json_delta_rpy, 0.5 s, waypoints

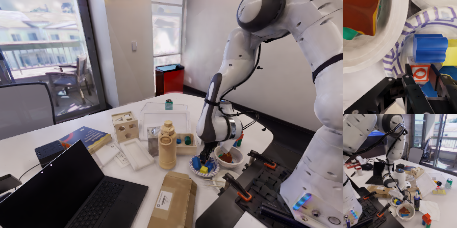R 404 -44 40, 8 5 -99, -21 98 3, 29. Camera 44 530 667, 65 -60 -48, -67 -74 1

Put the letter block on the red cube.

{"arm": {"position": {"x": 0.5, "y": -17.3, "z": 50.7}, "rotation": {"roll": 0.1, "pitch": 0.3, "yaw": 0.1}, "grip": 0.00}}
